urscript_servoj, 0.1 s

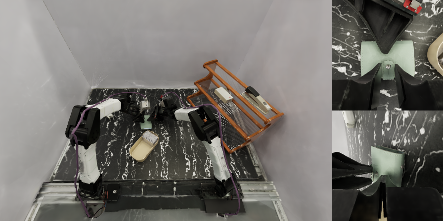R joints 30 136 89 8 -35 48, 428 77 35, 27 82 -51, 14 -55 -82, 0. L joints -13 119 83 -33 42 57, 411 114 55, 12 -71 -69, -98 -19 3, 21. Camera -110 -20 812, 62 -2 -79, -1 -100 1
servoj([0.5190, 2.3717, 1.5587, 0.1468, -0.6179, 0.8343]) # right
rq_move(255) # right
servoj([-0.2326, 2.0778, 1.4496, -0.5817, 0.7311, 1.0007]) # left
rq_move(196) # left

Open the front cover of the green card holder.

servoj([0.5116, 2.3747, 1.5461, 0.1422, -0.6026, 0.8339]) # right
servoj([-0.1886, 2.0491, 1.4235, -0.6337, 0.7114, 1.0704]) # left
rq_move(226) # left
